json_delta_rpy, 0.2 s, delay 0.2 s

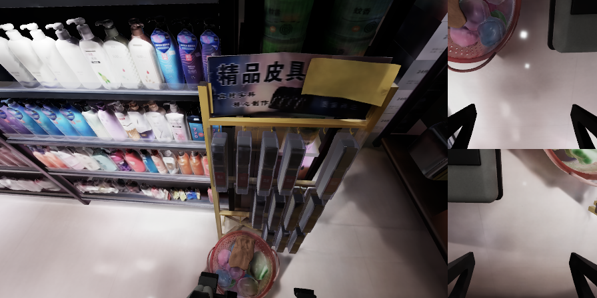R 341 -171 558, -1 1 -100, 100 1 -1, 89. L 349 172 559, 0 -1 -100, -100 3 0, 90. Base. Camera 300 66 1511, 63 11 -77, 13 -99 -4

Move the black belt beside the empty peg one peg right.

{"base": {"forward": 1.5, "left": 9.9, "turn_left": 0.0}}
